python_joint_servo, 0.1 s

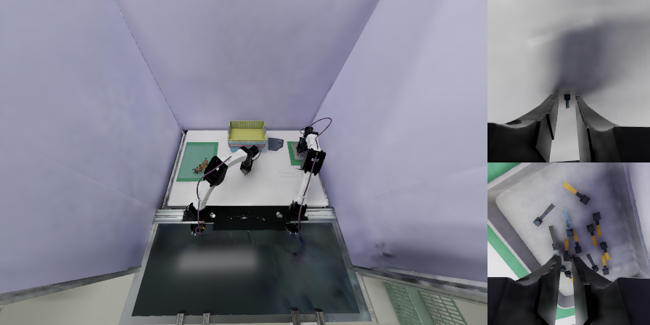R joints -18 143 127 -54 3 7, 508 -460 29, 31 -14 -94, -41 -91 0, 16. L joints -44 133 108 -58 -3 -26, 318 -6 16, 13 -3 -99, -30 -95 -1, 19. Camera -169 17 954, 52 -1 -85, -1 -100 1
right.servo_j([-0.308, 2.496, 2.215, -0.950, 0.049, 0.126])
right.gripper.move(0.016)
left.servo_j([-0.768, 2.325, 1.886, -1.018, -0.056, -0.452])
left.gripper.move(0.019)

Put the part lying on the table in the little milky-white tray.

right.servo_j([-0.294, 2.438, 2.277, -1.071, 0.050, 0.133])
right.gripper.move(0.017)
left.servo_j([-0.767, 2.306, 1.944, -1.102, -0.050, -0.447])
